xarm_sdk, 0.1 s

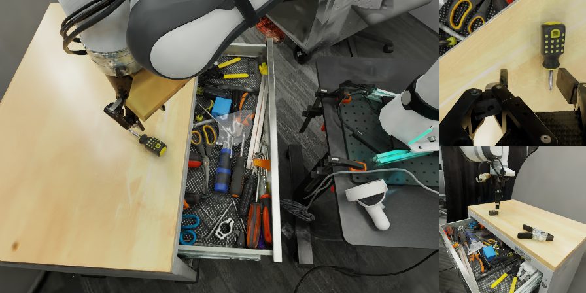R 648 143 69, -2 -1 -100, 55 83 -2, 55. Camera 483 448 559, 3 -45 -89, -100 -8 1
arm.set_servo_cartesian([647.9, 143.4, 69.4, -178.9, -0.6, 146.6])
arm.set_gripper_position(551)

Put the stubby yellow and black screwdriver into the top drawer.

arm.set_servo_cartesian([643.9, 163.1, 74.4, -179.8, -0.1, 150.6])
arm.set_gripper_position(553)
